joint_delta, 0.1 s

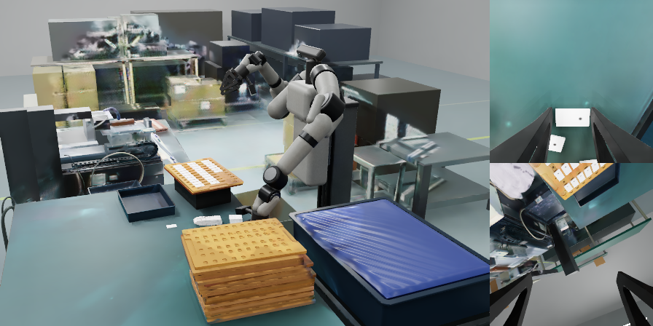R joints 47 69 126 -142 27 -41 -85, 278 -253 404, 76 3 -65, 31 86 40, 89. L joints -68 61 -97 -75 26 7 -40, 372 384 12, 4 -13 -99, -96 -29 0, 39. Camera 923 1758 846, -33 -88 -34, -94 35 0

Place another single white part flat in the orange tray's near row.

L503499500502503502497495
